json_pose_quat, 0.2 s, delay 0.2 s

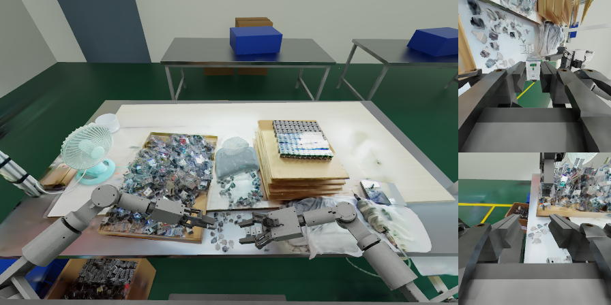R 409 -52 139, -1 89 -45, 100 2 1, 47. L 440 73 149, -1 -87 -49, -3 -49 87, 21. Base. Camera 105 2 851, 71 0 -71, 1 -100 1
{"right": {"position": [0.409, -0.052, 0.139], "rotation": [0.368, -0.595, -0.610, -0.371], "gripper": 0.047}, "left": {"position": [0.440, 0.073, 0.149], "rotation": [0.507, 0.862, -0.014, 0.001], "gripper": 0.021}, "base": [0.000, 0.000, 0.000]}

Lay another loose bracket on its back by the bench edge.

{"right": {"position": [0.412, -0.035, 0.150], "rotation": [0.422, -0.559, -0.570, -0.429], "gripper": 0.052}, "left": {"position": [0.428, 0.060, 0.160], "rotation": [0.587, 0.809, -0.014, 0.003], "gripper": 0.016}}
